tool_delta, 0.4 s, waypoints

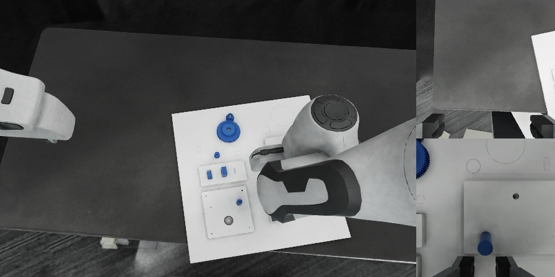R 191 728 211, 0 100 0, 99 0 15, 19. L -298 482 188, -1 100 1, 100 1 -6, 78. Camera 807, 0 94 35, 100 0 0

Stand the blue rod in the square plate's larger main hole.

R511500504500500500501
